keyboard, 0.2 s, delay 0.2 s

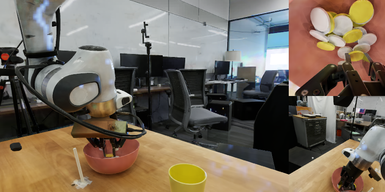R -118 267 566, 1 94 35, -100 0 4, 28. Camera 296, 0 14 99, 100 2 0

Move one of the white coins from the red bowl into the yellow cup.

> d17 r8 w2 k8 x28
